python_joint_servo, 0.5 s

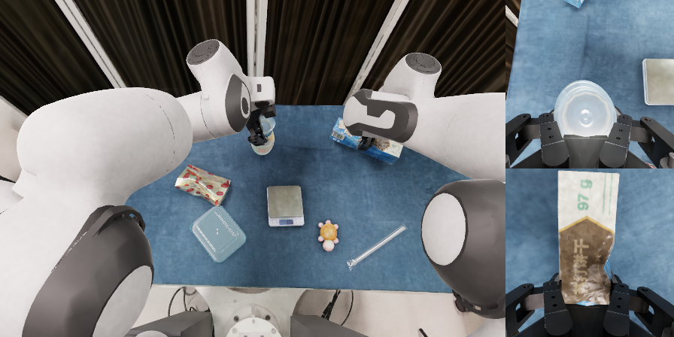R joints -7 29 -1 -113 1 143 63, 609 -330 71, 1 0 -100, -90 43 -1, 45. L joints -14 24 -7 -113 -29 143 45, 590 -19 136, 3 -38 -93, -100 -5 -1, 42. Camera 177 -1 850, 39 1 -92, 3 -100 0
right.servo_j([-0.115, 0.500, -0.015, -1.980, 0.011, 2.490, 1.097])
right.gripper.move(0.045)
left.servo_j([-0.239, 0.419, -0.116, -1.972, -0.511, 2.488, 0.790])
left.gripper.move(0.042)

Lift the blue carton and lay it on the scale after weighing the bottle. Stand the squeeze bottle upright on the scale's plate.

right.servo_j([-0.113, 0.411, -0.018, -1.994, 0.007, 2.406, 1.102])
right.gripper.move(0.046)
left.servo_j([-0.254, 0.342, -0.091, -1.969, -0.466, 2.400, 0.723])
left.gripper.move(0.018)
